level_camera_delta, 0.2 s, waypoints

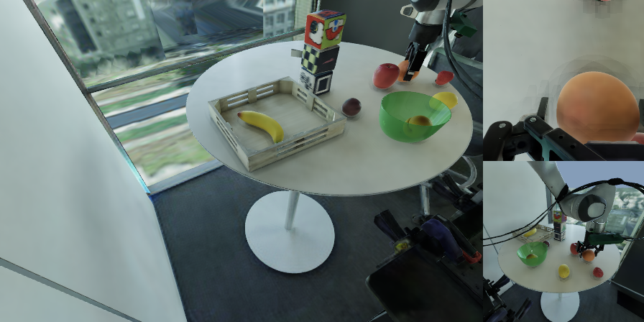R 542 425 773, 0 100 1, -36 1 -93, 88. Camera 449, -5 73 68, 100 7 0

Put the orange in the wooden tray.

R500500499499500500456
